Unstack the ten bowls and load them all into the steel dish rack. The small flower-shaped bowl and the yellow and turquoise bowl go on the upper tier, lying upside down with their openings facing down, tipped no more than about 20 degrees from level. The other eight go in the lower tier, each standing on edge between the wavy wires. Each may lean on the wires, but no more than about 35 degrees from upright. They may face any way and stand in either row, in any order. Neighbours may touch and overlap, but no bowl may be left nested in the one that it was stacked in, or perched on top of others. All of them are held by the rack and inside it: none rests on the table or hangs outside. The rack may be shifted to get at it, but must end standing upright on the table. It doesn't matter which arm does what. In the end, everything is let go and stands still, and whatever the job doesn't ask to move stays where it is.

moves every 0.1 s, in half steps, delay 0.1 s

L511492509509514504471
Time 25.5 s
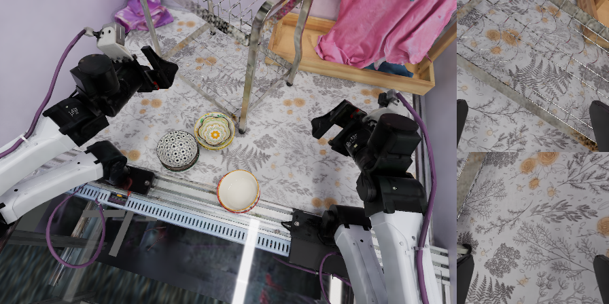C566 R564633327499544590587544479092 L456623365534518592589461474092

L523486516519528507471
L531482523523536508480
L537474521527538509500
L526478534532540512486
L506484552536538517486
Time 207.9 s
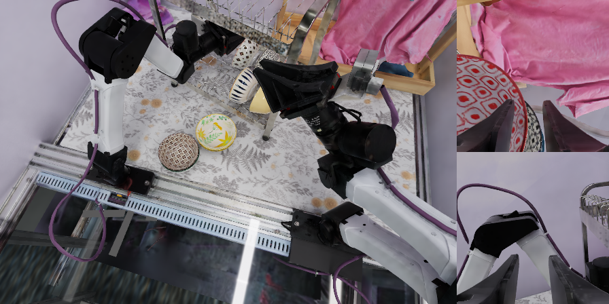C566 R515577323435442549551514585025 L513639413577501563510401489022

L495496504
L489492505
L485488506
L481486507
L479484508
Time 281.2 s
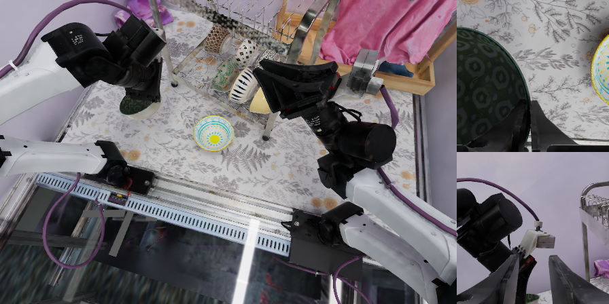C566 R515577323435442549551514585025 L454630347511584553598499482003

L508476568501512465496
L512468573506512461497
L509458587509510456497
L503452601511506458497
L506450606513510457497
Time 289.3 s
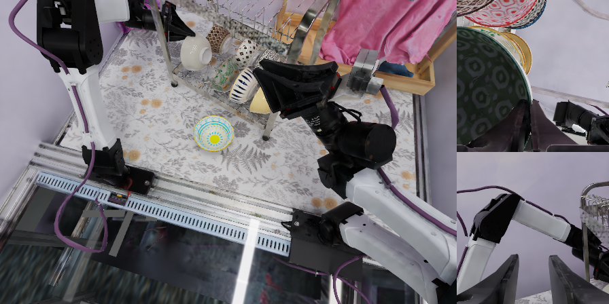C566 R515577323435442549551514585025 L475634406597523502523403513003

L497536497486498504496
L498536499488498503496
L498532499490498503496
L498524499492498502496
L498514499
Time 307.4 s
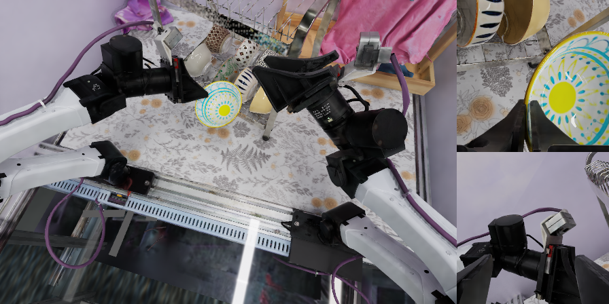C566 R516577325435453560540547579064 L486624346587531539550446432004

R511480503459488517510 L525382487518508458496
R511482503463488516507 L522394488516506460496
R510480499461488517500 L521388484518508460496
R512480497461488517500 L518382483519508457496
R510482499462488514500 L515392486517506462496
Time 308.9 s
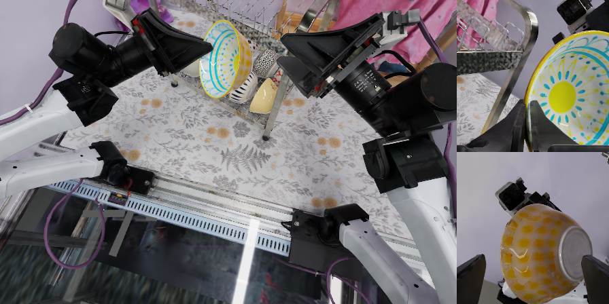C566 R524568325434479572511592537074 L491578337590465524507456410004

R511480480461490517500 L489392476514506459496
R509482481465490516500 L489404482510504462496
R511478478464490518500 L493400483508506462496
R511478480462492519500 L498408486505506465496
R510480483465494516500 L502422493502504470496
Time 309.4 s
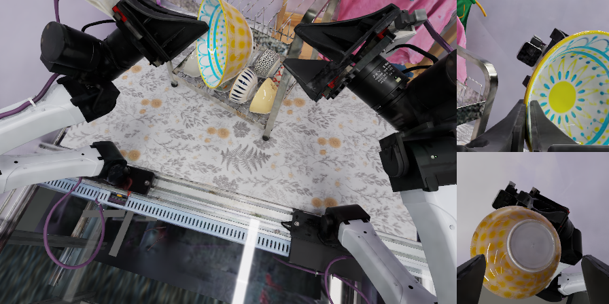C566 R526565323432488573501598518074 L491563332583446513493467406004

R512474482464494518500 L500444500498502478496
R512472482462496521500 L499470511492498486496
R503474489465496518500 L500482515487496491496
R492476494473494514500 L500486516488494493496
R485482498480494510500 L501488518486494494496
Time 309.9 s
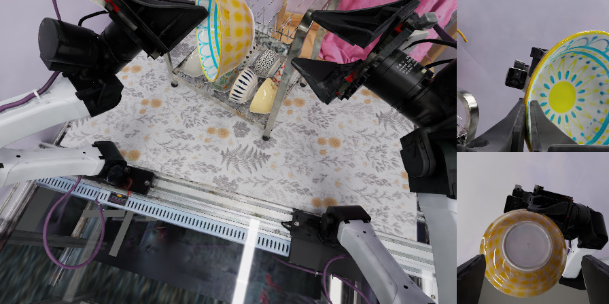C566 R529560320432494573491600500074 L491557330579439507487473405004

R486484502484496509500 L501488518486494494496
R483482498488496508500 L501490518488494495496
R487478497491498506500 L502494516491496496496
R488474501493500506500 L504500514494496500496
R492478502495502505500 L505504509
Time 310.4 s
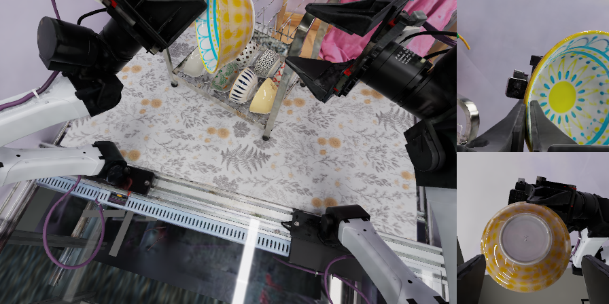C566 R526558320429498570488599490074 L491555331577437511488469406004

R497482503497502505500 L503504503
R501488504 L502504499
R501488504 L501504498
R501488502 L501504498
R501488502
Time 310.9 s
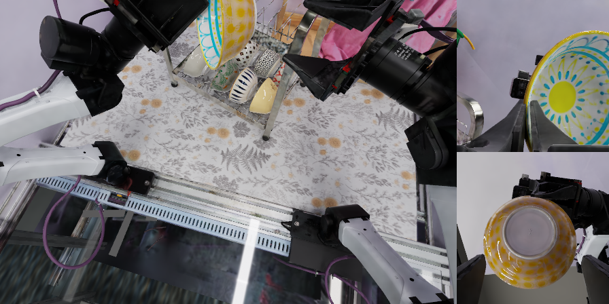C566 R525557320429499570487598488074 L491555332577437513489467406004

R501490502
R500492500
R500496500
hold
hold
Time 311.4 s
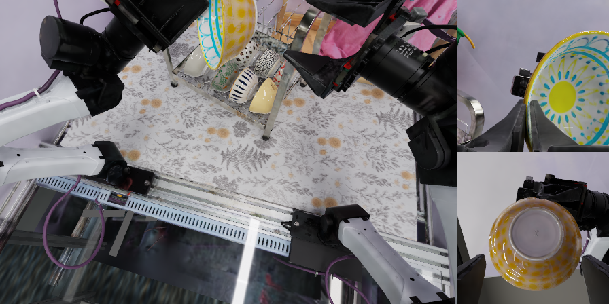C566 R525556320430498571486598489074 L491555332577437513490467406004

hold
R489494513502502501500
R476488527504506505500
R458492530502500506500
R454494527501498504500
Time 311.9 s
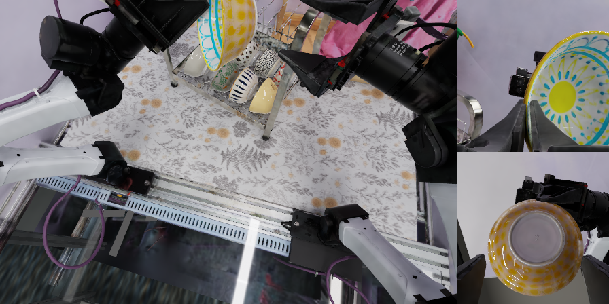C566 R522556321429499570485598487074 L492555332577438513489468406004

R460494521503498503500
R480486512505500505500
R495482505507502504500
R501474504510506506500
R493474506510508506500
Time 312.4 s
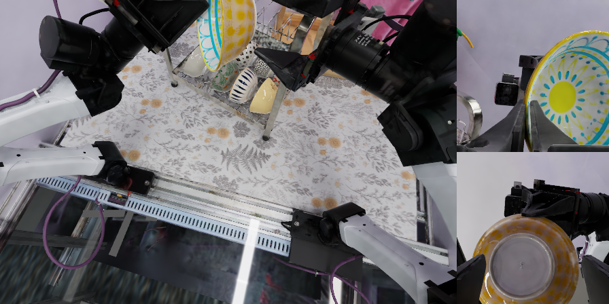C566 R515559326427502568486597482074 L491555332577438512489468406004

R487476506509506504500
R482478503509504504500
R486480504509504504500
R489480499509502504500
R489478497509502504500
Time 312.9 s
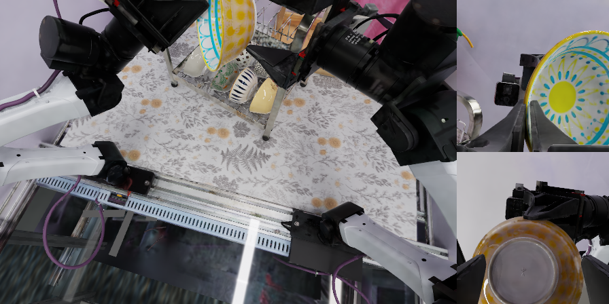C566 R512558326428501569485597483074 L491555332577438512489468406004

R488478495509500504500
R488478495509498504500
R495480497509500504500
R499480498509500504500
R501480498509500504500
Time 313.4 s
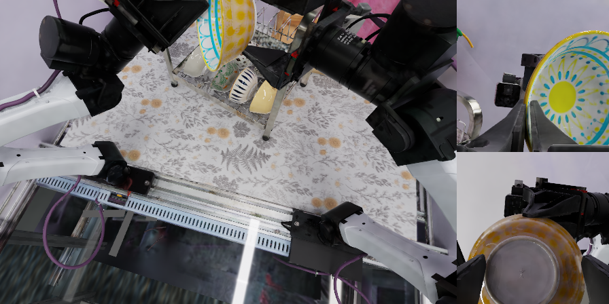C566 R509558325427501569485597483074 L491555332577438512489468406004

R501480498509500502500
R501482498509500502500
R501482498507500502500
R501486498507500502495
R501490498505500503495
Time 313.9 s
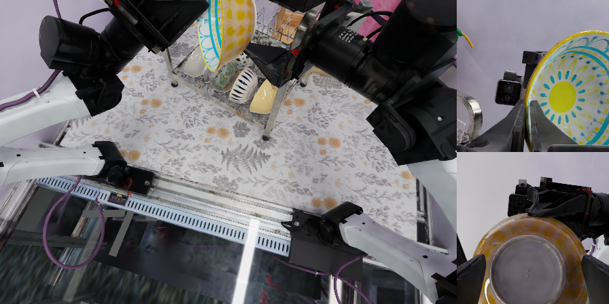C566 R509556325427500569484597484073 L491555332577438512489468406004

R501492498504500501490
R501496498502500501490
R501500498500500500490
R501502498500500500490
R501502498500500500490
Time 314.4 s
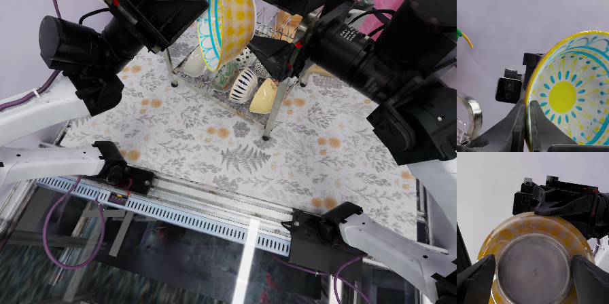C566 R509555325427498569483598486058 L491555332577437512489468406004

R501502498500500500490
R499502498500500500490
R499502498500500500495
R499502498500500500495
R499502498500500500495
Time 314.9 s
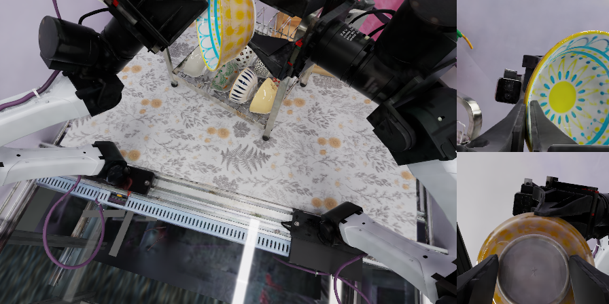C566 R509555325428497569483598486055 L491555332577437512489468406004

R499502498500500500505
hold
hold
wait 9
R501502502499500498490 L501500504498500501520
L501500502498500501520
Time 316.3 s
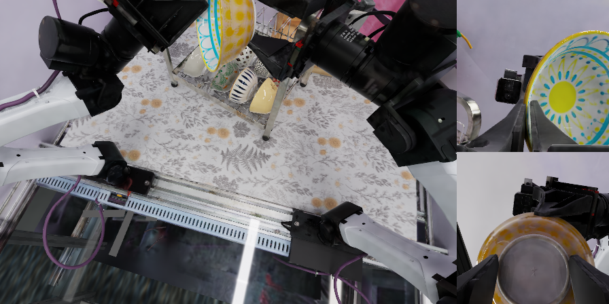C566 R509555325428497569483598487055 L491555331577437512489468406004

L501502502498500501518
L502502499
hold
hold
hold
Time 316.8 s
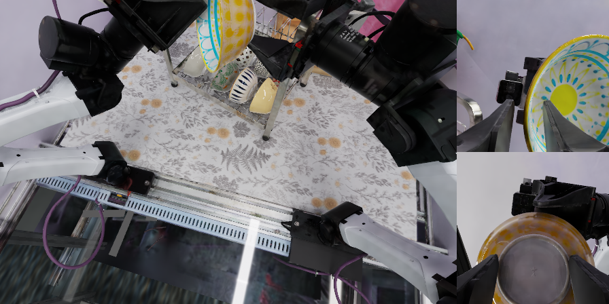C566 R509555325428498569484598486055 L491555332576437513489468406023

L497504497499504502500
L491506496499506504500
L470510489499512504500
L452512484500516506500
R500496500 L433524489500512506500
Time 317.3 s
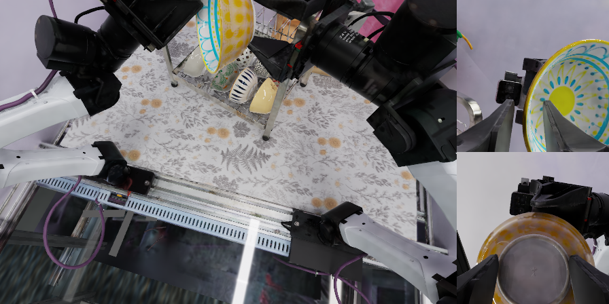C566 R509556325428498569484598486055 L489554332577437512488468406023

L426538493500506506500
R500496500 L423550500499502504500
R500496500 L443544497499502504500
R505502509506502486490 L468532490499508504500
R509508516513504472490 L492524486497512505500
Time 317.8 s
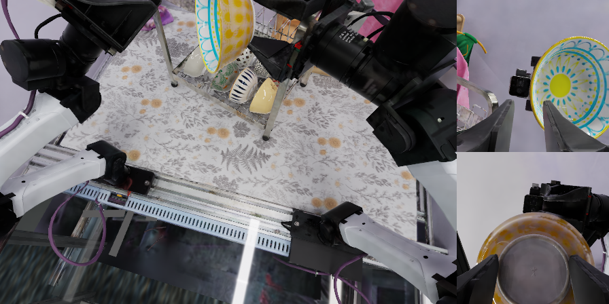C566 R509556325428499569485598486055 L473557334575436515493470405023

R515496531522508459490 L501520487497512505500
R524486543529510453490 L503520495497506505500
R528478550532512450490 L504520499497504505500
R529478552531512448490 L505520503497502505500
R529482552531512446490 L503520503497502503500
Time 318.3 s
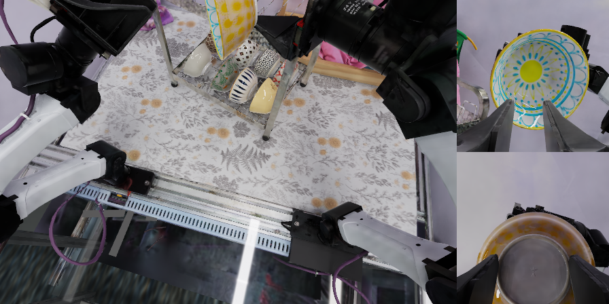C566 R511553333432505573507600500055 L472557331576436511489470405023

R531482554531512446490 L503518503
R536484556531512446490 L501510504
R539484558531514446490 L501504502
R539486558529514446490
R539490558529514448490
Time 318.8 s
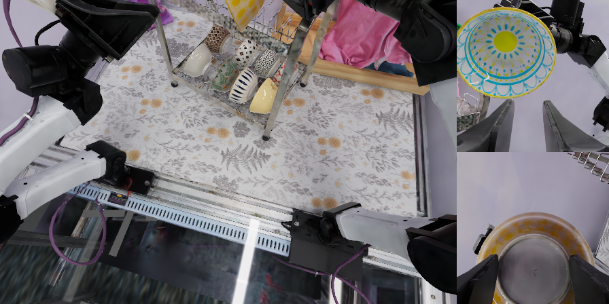C566 R515546343438509578536592518055 L472560332577437511488469406023

R541494559527514447490
R544496561527516447490
R544494563527516447490
R546496562529516446490
R548500562527516447490
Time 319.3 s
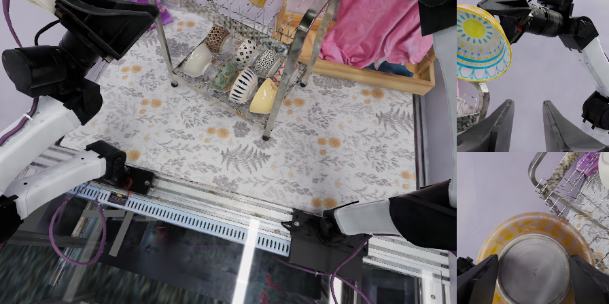C566 R518543354444512582561573531055 L472559332577437511488470405023

R550502563526516445490
R548506563526516445490
R547510564524516444490
R544514563524516444490
R542510563524514444490
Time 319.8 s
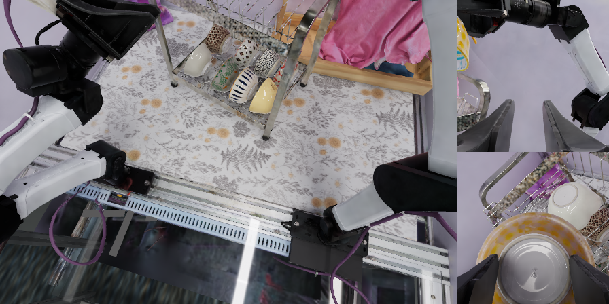C566 R523544366453514587581545537055 L472560332577437511488469406023

R537526560518514443490
R532540558511514443490
R520560544502512448490
R508568529496508455490
R498564517492504465490
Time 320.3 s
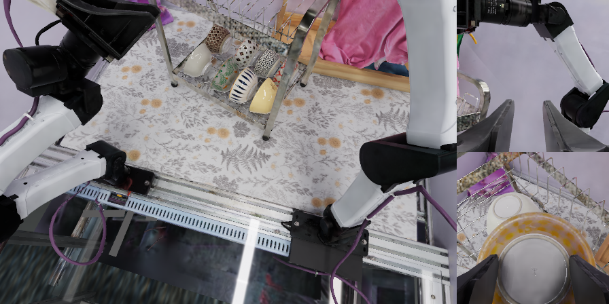C566 R527552377463521590593516534055 L472560332577437511488469406023

R498546507494502477490
R498544509491502482490
R499544513490504486490
R497548513488502487490
R494544510489502489490
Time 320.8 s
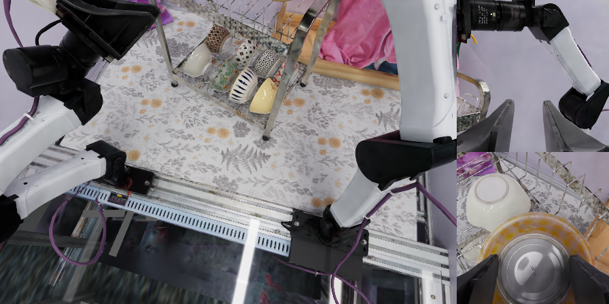C566 R525559378465528589594505535055 L472560332577437511488469406023

R497536505491502490490
R499526502494502491490
R499524502496502493490
R497526505494502491490
R497530505494502491490
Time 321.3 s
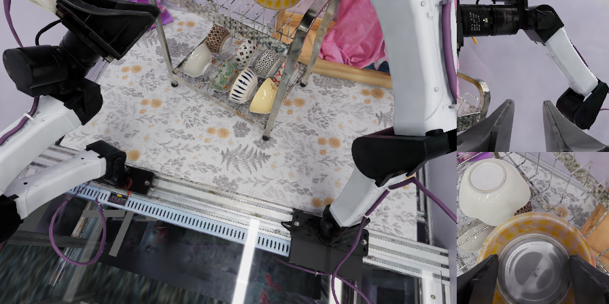C566 R524563379466534588594503535055 L472560332577437511488469406023

R497524505494502493490
R501516502496502495490
R502510499
R504506499
R504506499
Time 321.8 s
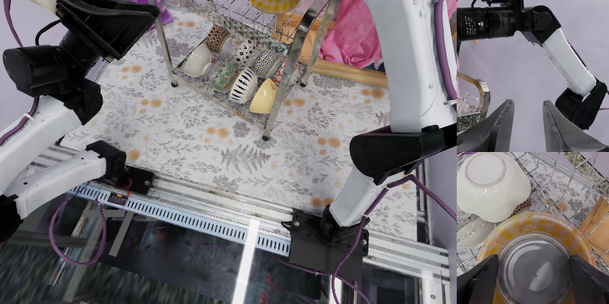C566 R524566380466536587594502535055 L472560332577437511488469406023

R504506499
R502506499
R502506499
R500506500
R500506500
R500504500
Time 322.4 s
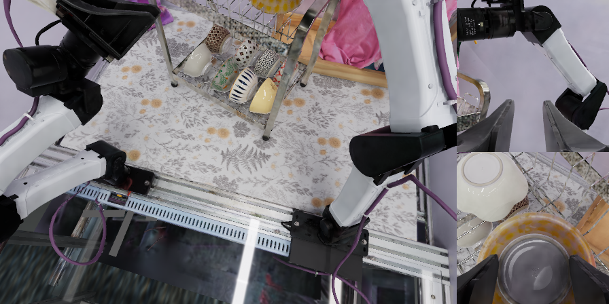C566 R524566380468537587594501534055 L472560332577437511488469406023

hold
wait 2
R499512498496500499490
R501526498489500497490
R501532502486500495490
R497536505484500494490
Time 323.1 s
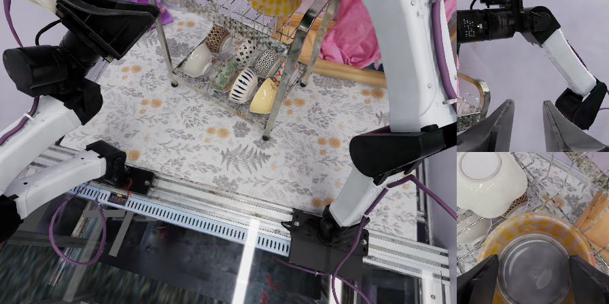C566 R524568380468539586594501534055 L472560332577437511488469406023

R495528512486500495490
R495516512493500496490
R499510504495500497490
R500510500
R502508499
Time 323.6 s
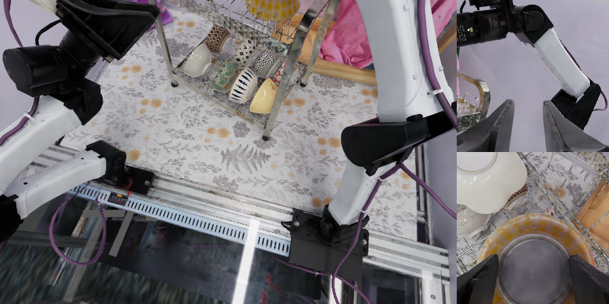C566 R523572382469544584594501534055 L472560332577437511488469406023

R502508499
R502510499496500499520
R502510499496500499520
R502508499496500499517
R502508499
R500508500
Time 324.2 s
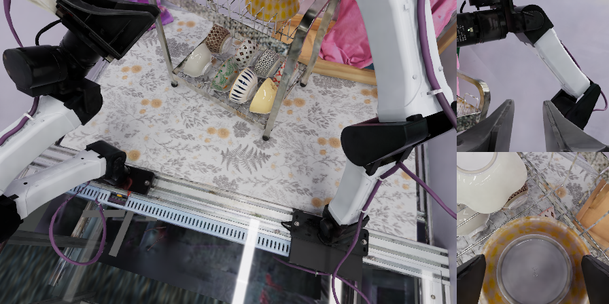C566 R523572382469544584594501534074 L472560332577437511488469406023

R502510499
R502506499
R501484502507500502500
R499464502516500506500
R508452483519500507500
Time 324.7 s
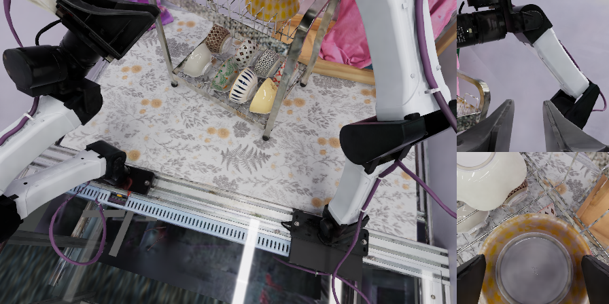C566 R523573382469546583594501534074 L472560332577437511488469406023

R519438462521502509500
R519434457521500509500
R513428465521500509500
R505440482519500509500
R503466497512500505500
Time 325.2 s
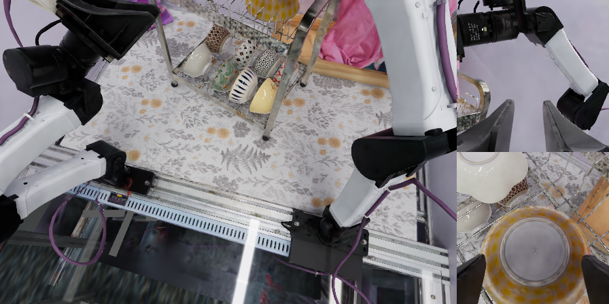C566 R525568377469541586594501534074 L472560332577437511488469406023

R502480501509500504500
R502480501509502504500
R502482501507502504500
R503482497507502504500
R503480495505500503500
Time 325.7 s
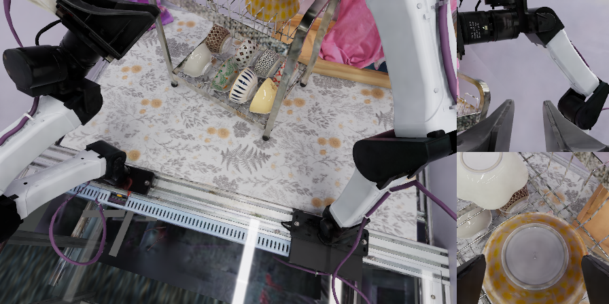C566 R525567378468539587594501534074 L472560332577437511488469406023

R504486493
R503490497
R504496499
R504496499
R504496499
R502496499
hold
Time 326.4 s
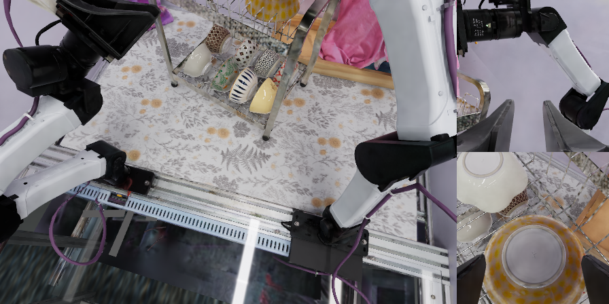C566 R525565377468536588594501534074 L472560332577437511488469406023

R500504500
R500512500
R500512500
R498512501
R500490485502500501493
R501470473509500504493
R500478463502502501488
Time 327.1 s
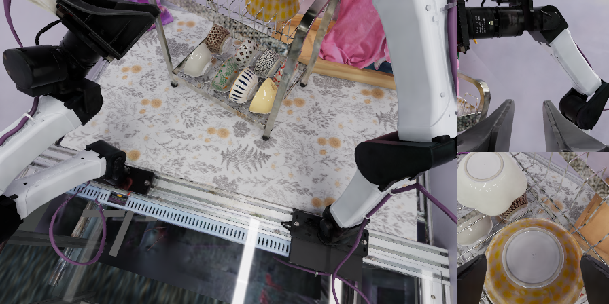C566 R525564377468535588594501534070 L472560332577437511488469406023

R501488458496502499493
R495498466491502498495
R485494475491500498500
R469482479493498498500
R468492490493498498500
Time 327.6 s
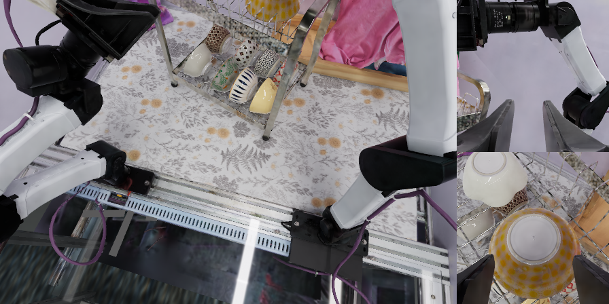C566 R527557370468533589594501533061 L472560332577437511488469406023

R475518501491500496500
R486546504484502494500
R491544506486502495500
R491532505491502496500
R489528507491502496500
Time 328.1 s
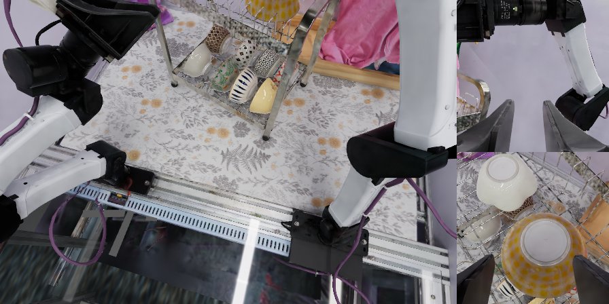C566 R525555369467534588594501534061 L472560332577437511488469406023

R490516503
R492506502
R495504504
R499502504
hold
